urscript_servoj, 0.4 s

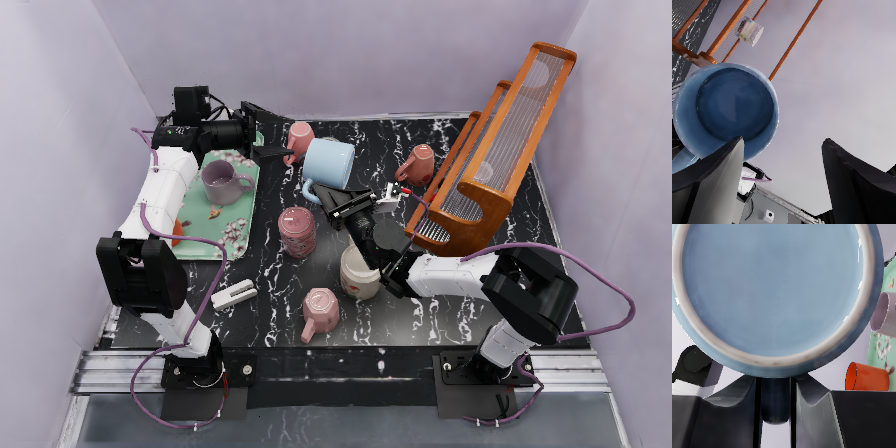R joints 56 92 41 62 28 80, 305 54 267, 87 45 17, 20 0 -98, 16. L joints -3 97 93 -34 58 -84, 394 125 328, 37 -87 -33, 55 -7 83, 58. Camera -179 20 953, 50 1 -86, 0 -100 -1
servoj([0.9720, 1.6025, 0.7152, 1.0817, 0.4814, 1.4027]) # right
rq_move(209) # right
servoj([-0.0528, 1.6985, 1.6170, -0.5980, 1.0075, -1.4690]) # left
rq_move(88) # left

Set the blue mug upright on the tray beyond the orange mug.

servoj([0.9697, 1.6031, 0.7144, 1.0753, 0.4749, 1.4054]) # right
rq_move(255) # right
servoj([-0.0539, 1.7086, 1.6159, -0.6011, 0.9974, -1.4713]) # left
rq_move(90) # left
